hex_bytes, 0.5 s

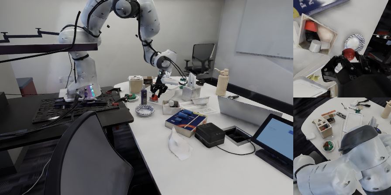R 71 447 1078, -28 96 3, -86 -24 -44, 48. Camera 580, 0 39 92, 100 0 0

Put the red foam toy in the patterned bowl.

7279BEA028028097FBE92
